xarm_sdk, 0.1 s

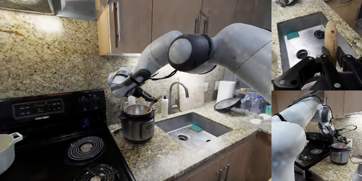R 665 -35 275, -23 -86 -46, -95 30 -10, 22. Camera 4 423 537, 88 -42 -24, -43 -90 -1
arm.set_servo_cartesian([665.2, -35.5, 275.0, -167.2, -61.7, -119.1])
arm.set_gripper_position(220)

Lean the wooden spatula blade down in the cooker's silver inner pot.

arm.set_servo_cartesian([665.5, -35.2, 274.8, -167.3, -61.7, -119.1])
arm.set_gripper_position(62)
